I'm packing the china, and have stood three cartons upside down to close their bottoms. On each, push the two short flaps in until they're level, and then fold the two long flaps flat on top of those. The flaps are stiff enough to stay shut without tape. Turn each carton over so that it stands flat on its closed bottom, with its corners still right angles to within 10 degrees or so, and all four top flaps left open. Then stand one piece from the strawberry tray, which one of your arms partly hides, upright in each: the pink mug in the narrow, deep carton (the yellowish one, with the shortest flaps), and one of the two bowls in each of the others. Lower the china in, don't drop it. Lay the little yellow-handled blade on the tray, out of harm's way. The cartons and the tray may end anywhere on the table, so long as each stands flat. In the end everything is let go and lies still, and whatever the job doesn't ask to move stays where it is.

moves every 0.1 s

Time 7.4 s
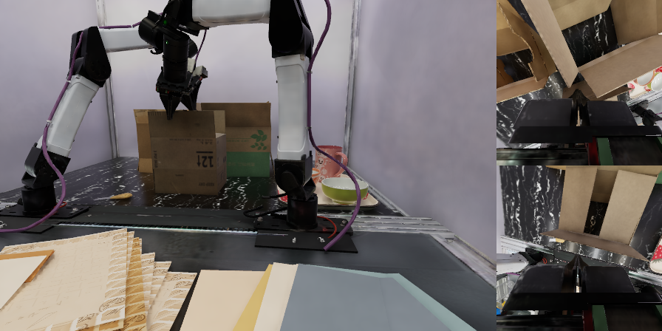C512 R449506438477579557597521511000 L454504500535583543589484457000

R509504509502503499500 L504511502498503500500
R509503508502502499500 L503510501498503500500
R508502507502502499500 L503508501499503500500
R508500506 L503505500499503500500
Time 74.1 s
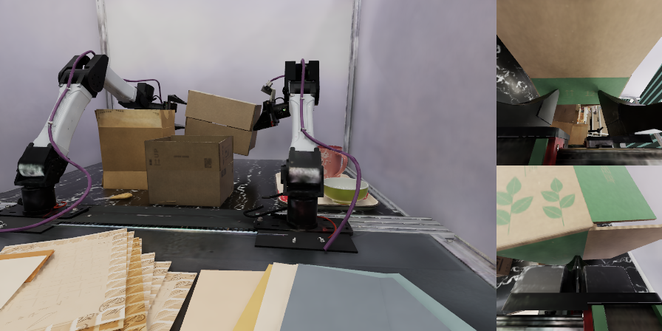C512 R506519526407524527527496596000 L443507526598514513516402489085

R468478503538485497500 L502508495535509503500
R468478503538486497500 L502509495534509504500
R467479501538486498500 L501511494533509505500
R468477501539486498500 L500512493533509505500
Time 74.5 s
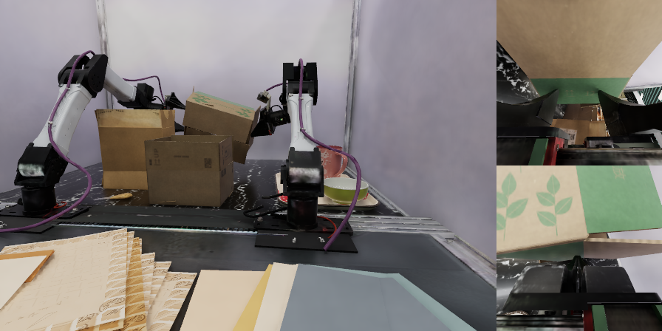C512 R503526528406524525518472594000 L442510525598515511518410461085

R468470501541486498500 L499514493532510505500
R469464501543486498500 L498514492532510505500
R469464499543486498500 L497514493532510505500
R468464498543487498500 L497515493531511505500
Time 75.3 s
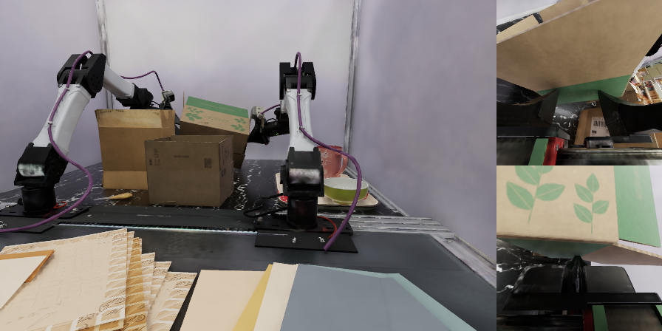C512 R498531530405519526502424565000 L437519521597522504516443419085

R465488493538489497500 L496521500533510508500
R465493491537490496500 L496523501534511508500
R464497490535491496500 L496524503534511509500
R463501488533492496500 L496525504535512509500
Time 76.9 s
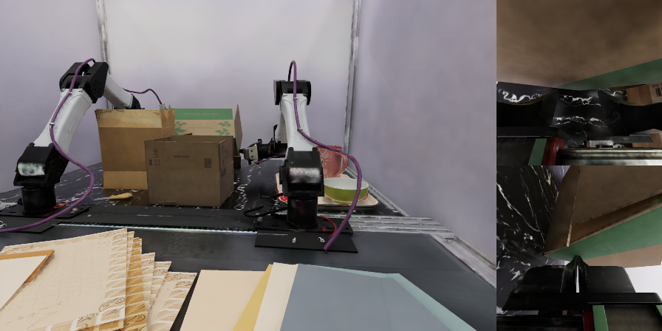C512 R492542528406512531487401498000 L427541524593537504503502400085

R501525492487500500500 L485514494496499503500
R504517495491500500500 L486510496497499503500
R506512497493501500500 L487505499498498502500
R508509499495501500500 L488502500
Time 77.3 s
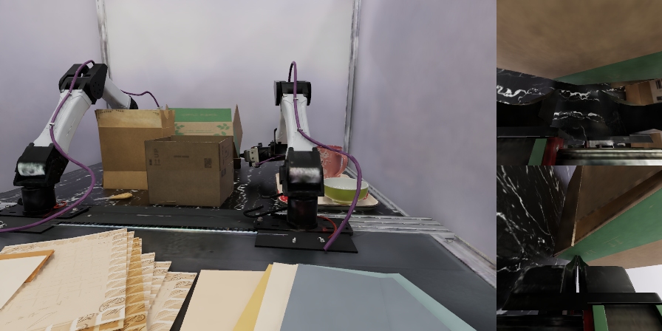C512 R492547526405514529487401506000 L424544523592539503504500400085

R508506500496501500500 L488501501
R508504501 L490501501
R506500502 L493502500
R503498502 L495503499
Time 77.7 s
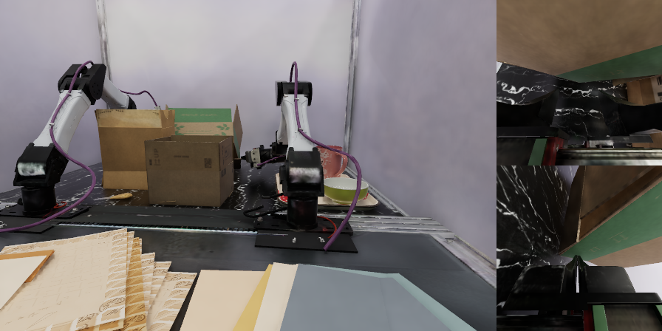C512 R494549526406516529487401510000 L422543524592539504504501400085

R502497502 L497503498
R501497502 L497503499
R501497502 L497503499
R501497502 L497503499
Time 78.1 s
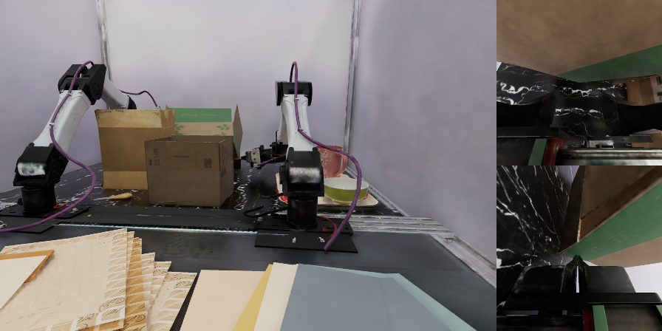C512 R494549526406516529487401510000 L422544524592539504504501400085

R501497502 L497502499
R501497502 L497502499
R501497502 L498501500
R501497502
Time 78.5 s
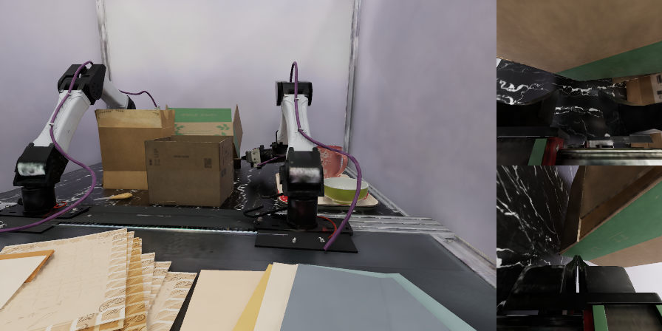C512 R494549526406516529487401510000 L421544524592540504505500400085

R501497502
R500497502
R500497502
R500498501
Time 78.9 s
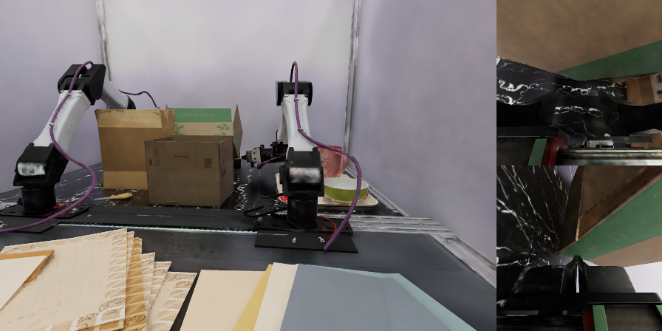C512 R494549526406515529487401510000 L421544524591540504505500400085

hold
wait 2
R506496501493503503500 L496496498500499500500
R512493501485505506500 L492493496499498499500
R516489502478506508500 L487489495499497498500
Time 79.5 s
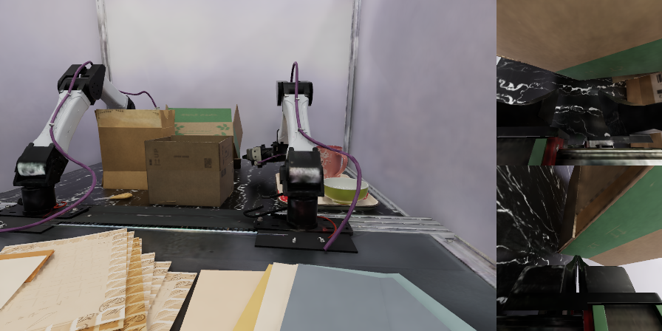C512 R496548527406515530490402516000 L420544524591540505506499400085

R518484502475507509500 L483485493498496498500
R515478501474507510500 L485482491498495497500
R510472501474506511500 L488478490498496497500
R506466501475505511500 L494474490499496496500
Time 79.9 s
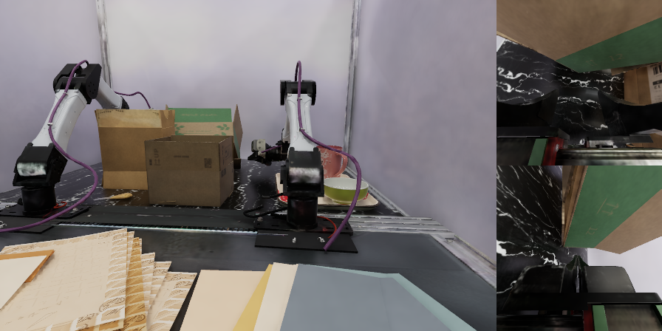C512 R501549527407514533501409541000 L414545523591540508510496401085

R503463502476505512500 L497471492500497496500
R502463503476505512500 L499472491499497495500
R502464502476505512500 L500474492499497495500
R501465502477504512500 L501476492498497494500
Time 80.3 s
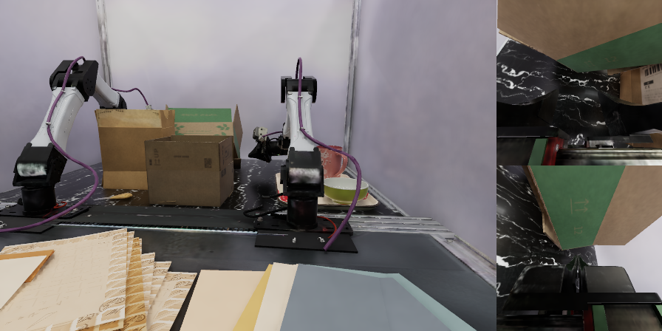C512 R501546528407513534511422561000 L413542522591540509513494401085

R501464503478504513500 L502476493498497494500
R501464503479504513500 L503475495498498493500
R500464502479504513500 L504475495499498493500
R500465502479504513500 L504475495499498493500
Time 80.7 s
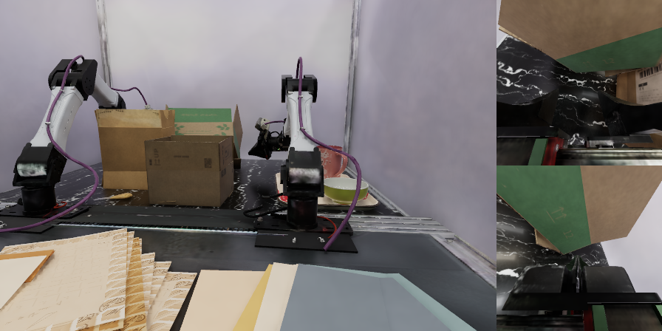C512 R501542528407509535524444579000 L413541521592539510515489402085

R500466502479503513500 L505475495498498493500
R500467502480503514500 L505474495499498493500
R500469502480503514500 L506475495499499492500
R499473500479503514500 L506475495499499492500
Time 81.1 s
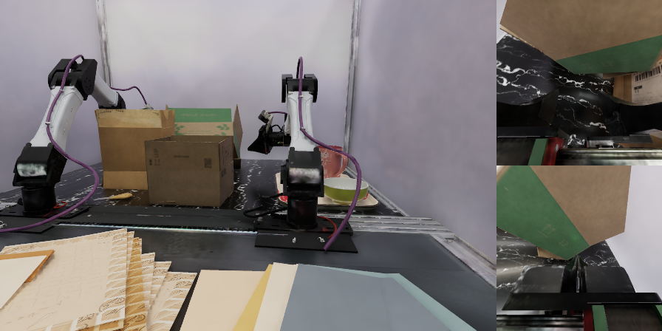C512 R501538528406505535531463588000 L413540520592538510516485402085

R499478500478502514500 L507475494499499492500
R499482500478502515500 L507475494498500493500
R499486500477501515500 L508476493498500493500
R498492499477501515500 L509476492498501493500
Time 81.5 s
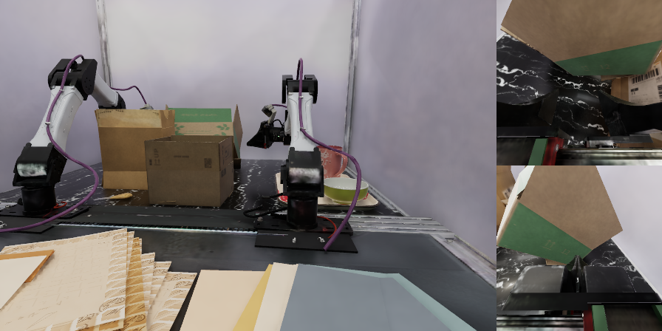C512 R501533528406499534534490593000 L414539520593535509517482403085

R498496498476501515500 L511475492497501492500
R496496497476500515500 L513476492497501492500
R494495496477499516500 L515477492496502492500
R492495497480499514500 L518478492496502492500
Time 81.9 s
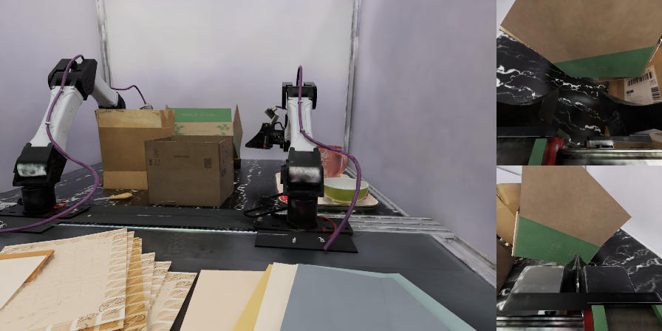C512 R499534526406494533531518593000 L415538519594533509517477404085

R491496497483499512500 L520480492497503493500
R490495497487499510500 L521482493497503493500
R492492500492500508500 L518483493498503494500
R491494501495500506500 L516484495499503494500
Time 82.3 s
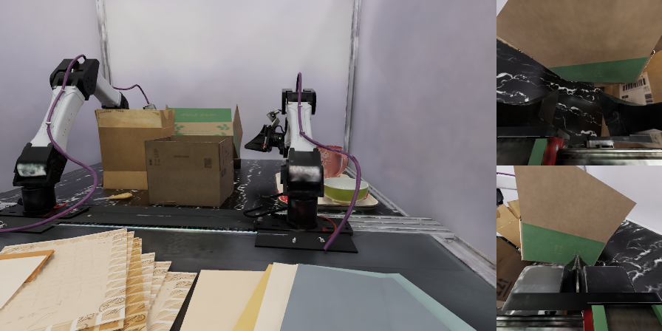C512 R499535524406491532527534590000 L418537518595531506515473405085

R489497502497500504500 L515485496499503495500
R488499502498500504500 L516486496500503495500
R487500502499500503500 L516487496499503495500
R489499503 L514489495499503495500
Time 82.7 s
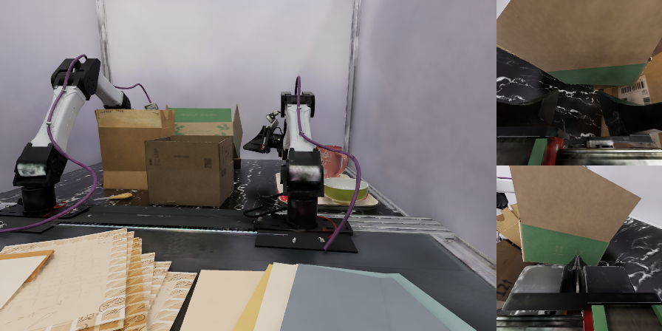C512 R497536524405490531525538589000 L420536517595531504513473404085

R492498503 L511489496499502495500
R494495504502502502500 L509490497499502495500
R494495504502502501500 L508490497499501495500
R494496504502502501500 L508490497499501495500
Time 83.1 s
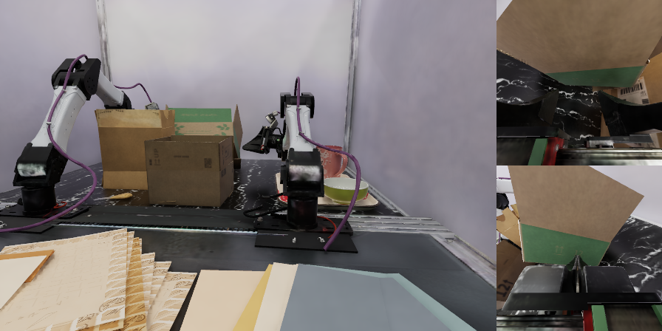C512 R497536524405490530524539589000 L421535517595530504512473405085

R494496504501502501500 L507491497499501496500
R495496504501502501500 L506493498500501497500
R497496504501503501500 L503495499
R499496505501503501500 L501497500
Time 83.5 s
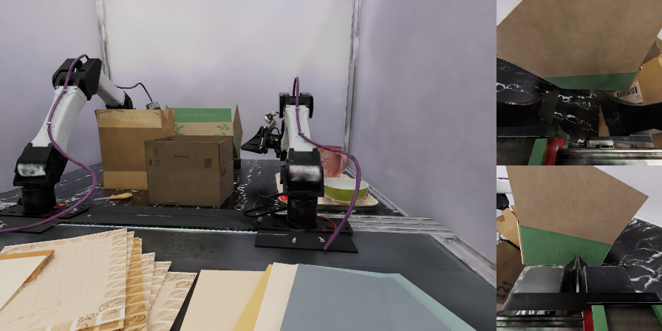C512 R495536524405489530524539589000 L423534516596527502510471405085

R501497504 L499498501
R502498502
R501498501
hold
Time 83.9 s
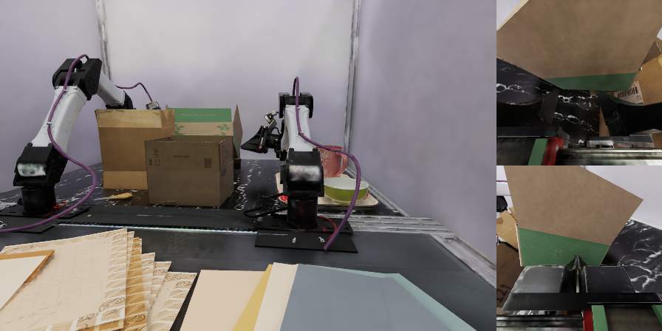C512 R495536525406488532526538589000 L423534517596526502510471405085

hold
hold
hold
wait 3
R497500499 L503499501
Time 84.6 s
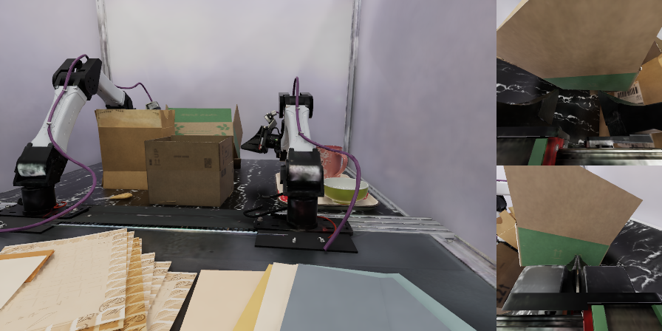C512 R495536525406488532526538589000 L423534517596526502510471405085

R493499500 L507498503
R489499499 L511498504
R486499498 L515499502
R483498495500498500500 L516498499501501499500
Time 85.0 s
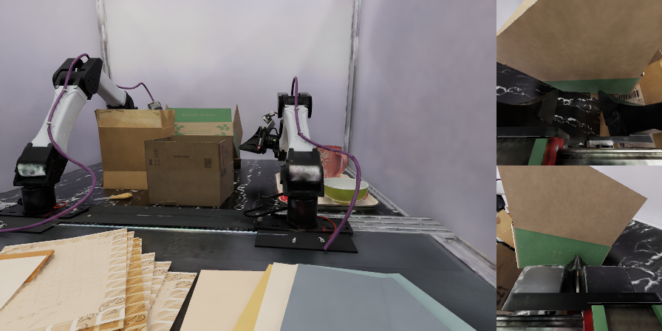C512 R493536525406489532526538589000 L425534517597526502510471405085

R483499492500497500500 L516496498502502499500
R482498491499496500500 L515494500502502498500
R478498489499495499500 L518493499502503497500
R474499486499493499500 L520494497502504497500
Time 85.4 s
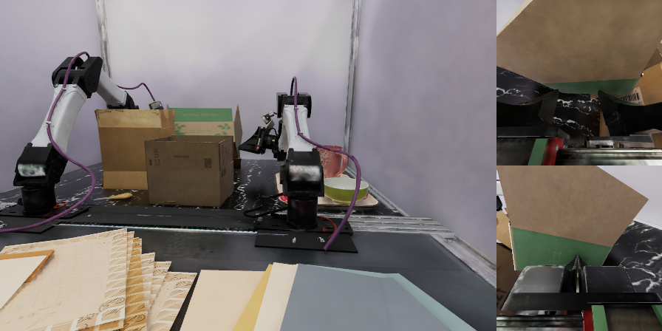C512 R493537526406488533527538588000 L426533517597525503511471405085

R469499484499491499500 L523493495503506497500
R470499484499491499500 L523493495503506497500
R470500483499491499500 L521494495503506497500
R469490484498490500500 L519483496502505497500
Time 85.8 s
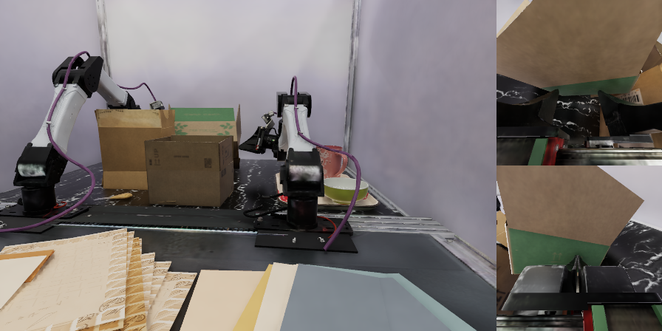C512 R493536526407488534528538588000 L428533517597525502510471405085

R467480483496488500500 L516472496501505497500
R461479491498485502500 L510465504505503497500
R455478500502482503500 L503460514509502496500
R449482509509481502500 L496468518514501497500
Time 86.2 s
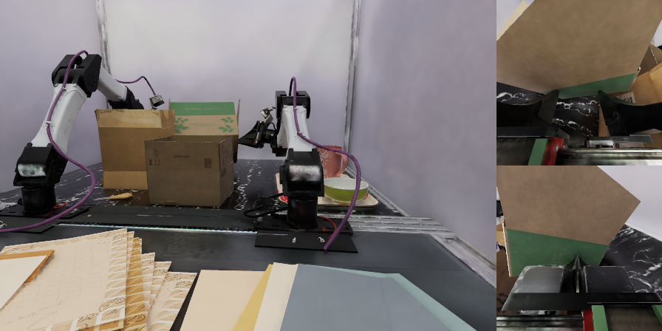C512 R490529530406485530524535591000 L426527519597525504511474404085

R443500510511482501500 L491477519517501497500
R445518501512484499500 L492489513519503498500
R448522496516487497500 L494495509522506498500
R456518489520491495500 L502497506525509499500
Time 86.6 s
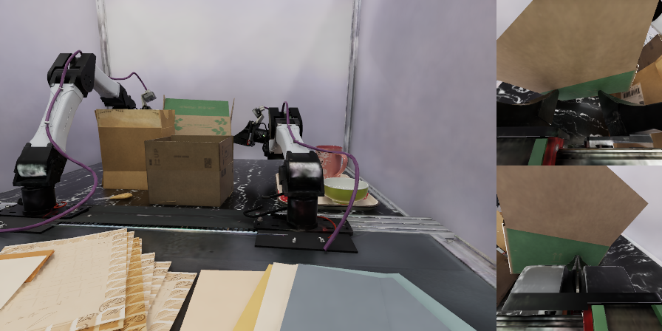C512 R482531536404482521517521596000 L419524524596525511514490401085

R461510485526494493500 L507498504527511499500
R468508480530497491500 L512502502528512499500
R471508476531498490500 L515506501528513499500
R475501475532499489500 L517512502528513498500
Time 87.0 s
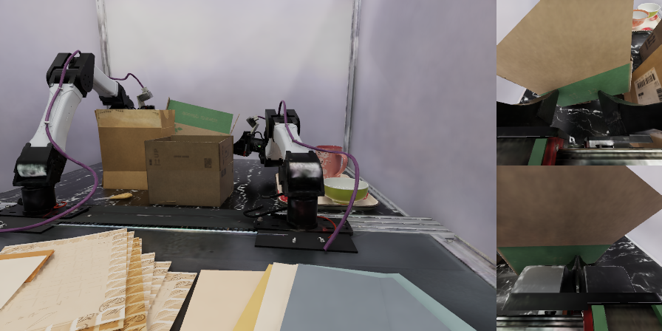C512 R479541533403486520519503598000 L418524526596525510506516402085

R481491478534501488500 L518517502527513498500
R485494480530501487500 L520526503524511498500
R488498482526502486500 L522532504521510498500
R491500487520502488500 L522539504516508498500
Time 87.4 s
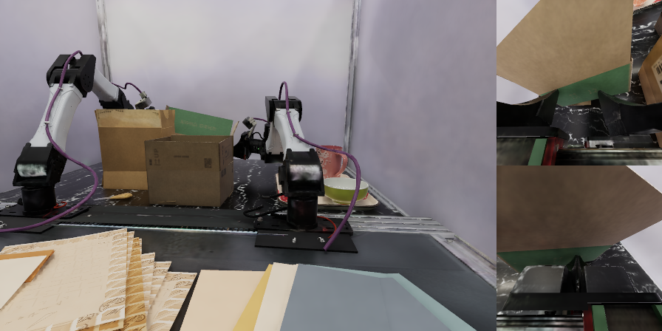C512 R480543528403494523524480595000 L418529527596525510500538407085

R492500489516501490500 L523537504513507499500
R491498491512500493500 L522535503509506499500
R491500492508498496500 L520533500504505499500
R490499492505497498500 L518532498501504499500
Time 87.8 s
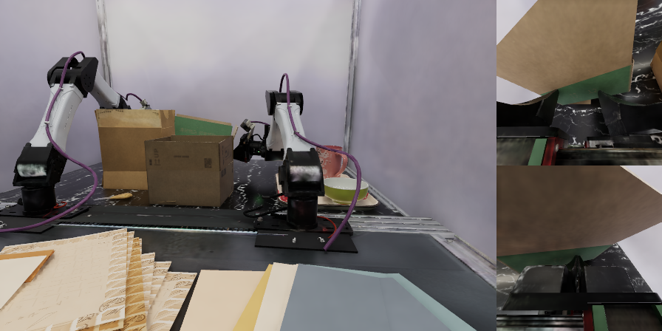C512 R481546528404499528527470591000 L419534528596524511499547412085

R490499492504496500500 L517533496498504500500
R490499491502496500500 L516532495496504500500
R489500491502495501500 L516529495495504500500
R490502491502495500500 L515530494494504500500
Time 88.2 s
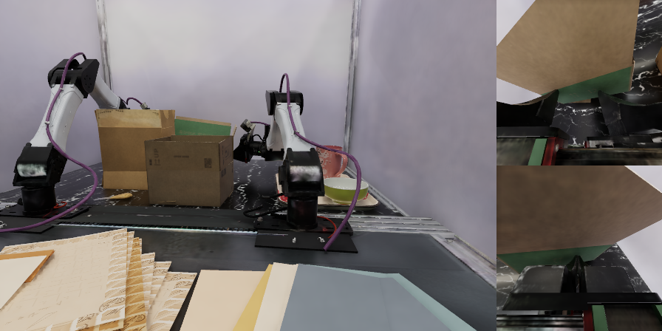C512 R481546528404499528527469591000 L419537529596524512499549413085

R491505492501496500500 L514531493494503500500
R492507492501496500500 L513532492493503500500
R493509492501496501500 L513533492493503500500
R492509492501496501500 L513529492493503500500
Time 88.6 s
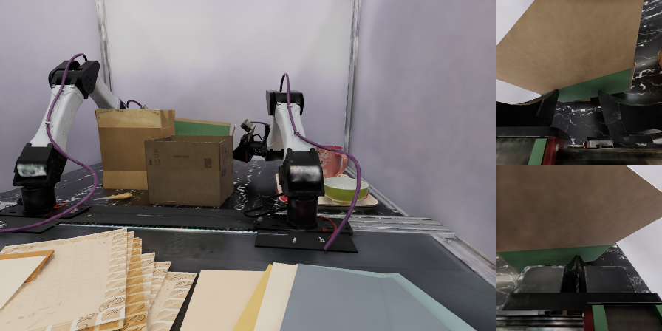C512 R481546528404499528527468591000 L419539529596524512499549413085

R492509492500496500500 L513527492493503500500
R491509492500496500500 L513525492493503500500
R491509491500496500500 L513525492493503500500
R491510491499496500500 L513524492493503500500
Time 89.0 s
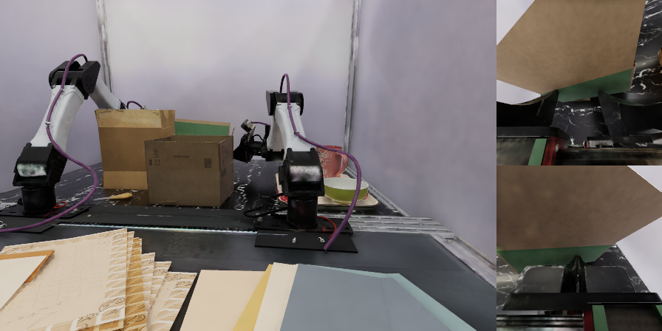C512 R482546528404499529527468591000 L419540529596524512499548413085

R491509491500496500500 L513524492493503500500
R492509492500496500500 L513522492493503500500
R492509492499496500500 L513516491494503500500
R492508493499496500500 L513508491496503499500
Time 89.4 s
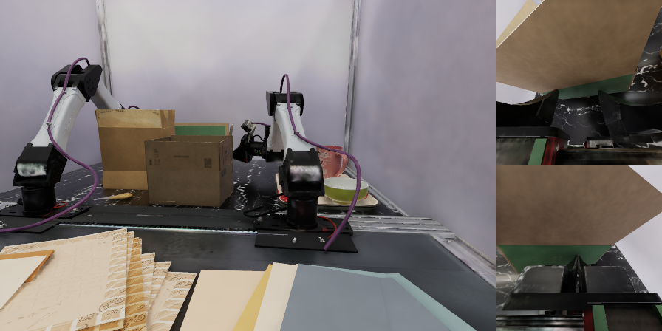C512 R482546528404498529527466590000 L418544529596525512499546411085

R492509493498496500500 L513505492496503500500
R492508493497496500500 L513506491496503500500
R492508493497497500500 L513506491496503500500
R493508493496497500500 L513505492496503500500
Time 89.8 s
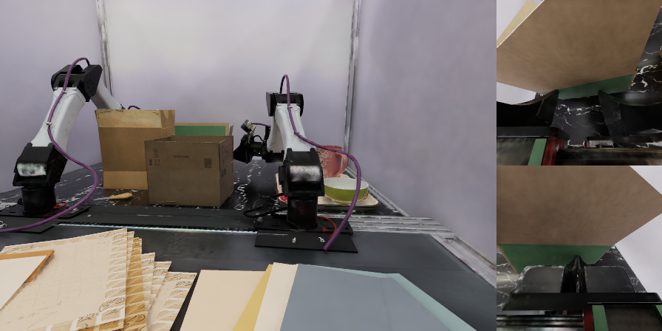C512 R482546528404498528527465589000 L418544529596525512499546411085

R493508494496497500500 L513505492496503500500
R493508494496497500500 L513505492497503500500
R493508494496497500500 L513505492497503500500
R494508494496497500500 L513505492497503500500
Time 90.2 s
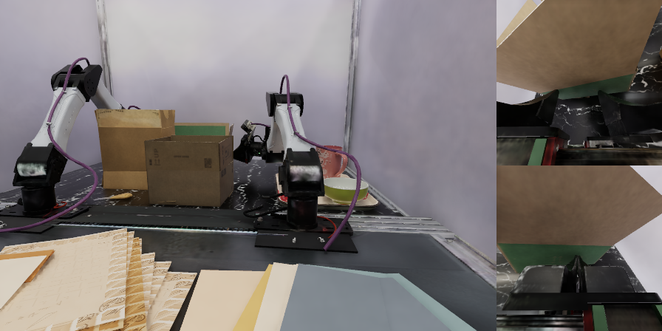C512 R482546528404497528527464589000 L418544529596525512499546411085

R493508494496497500500 L513506492496503500500
R493508494496497500500 L513506492496503500500
R494508494495497500500 L513505492496503500500
R493508494495497500500 L513505492497503500500
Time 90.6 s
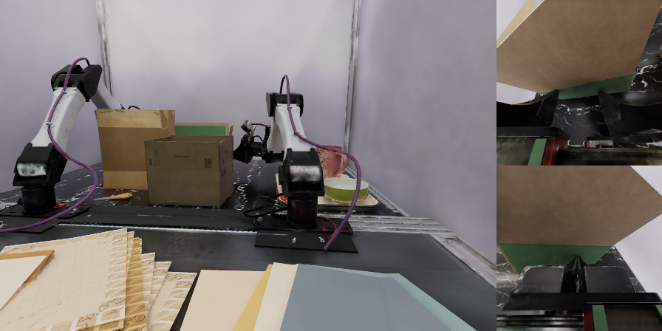C512 R482546528404497528527464589000 L418544529596525512499546411085

R493508494495497500500 L513505492497503500500
R492504493495496500500 L515500491496504499500
R490500492494495500500 L516495489496505498500
R491500497494495500500 L516494489497505498500
R491500501494495500500 L516495489497504498500
R492500505494495500500 L515495486496505499500
R492500508495496500500 L515497483496505499500
